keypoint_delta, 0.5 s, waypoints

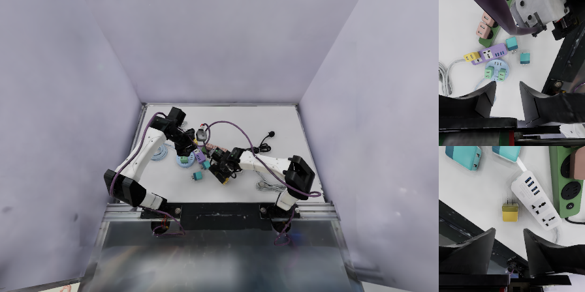R 33 859 335, -24 95 19, 68 2 73, 59. L -152 734 420, 44 89 12, 20 3 -98, 52. Camera 944, 0 86 52, 100 0 0

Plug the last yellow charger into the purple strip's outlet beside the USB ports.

R491519504499497513493494506 L496497497505497512504495503
